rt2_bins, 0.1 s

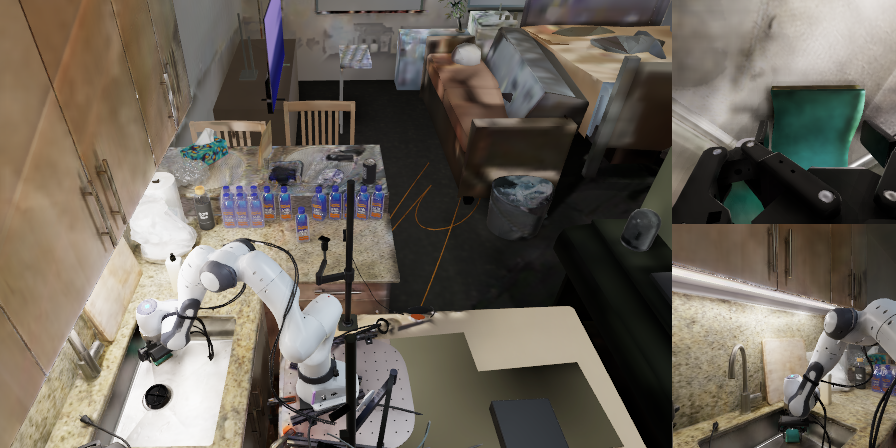R 609 -262 9, 12 -14 -98, 77 64 0, 79. Camera 17 964 1626, -7 -77 -63, -100 10 0

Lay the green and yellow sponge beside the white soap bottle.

0 128 128 128 128 128 128 0
